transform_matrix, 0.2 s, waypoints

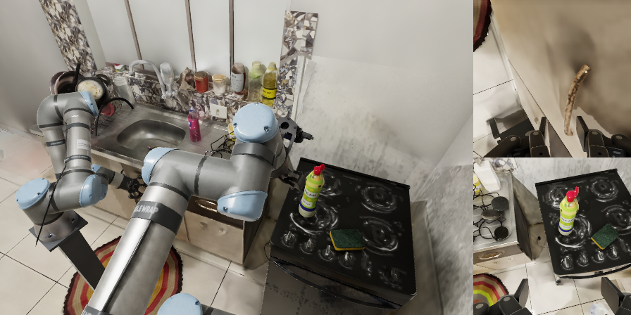R 369 -416 1098, 49 1 -87, 1 -100 -1, 87. L 439 379 469, 54 -47 -69, 83 17 53, 40. Camera -116 -616 1628, 62 43 -66, 57 -82 0
right matrix: 0.873 0.006 0.488 0.369 0.000 -1.000 0.013 -0.416 0.488 -0.012 -0.873 1.098; gripper: 0.087
left matrix: 0.130 0.831 0.541 0.439 0.864 0.173 -0.473 0.379 -0.487 0.529 -0.695 0.469; gripper: 0.040

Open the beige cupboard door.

left matrix: 0.130 0.830 0.542 0.440 0.864 0.173 -0.473 0.378 -0.487 0.530 -0.695 0.465
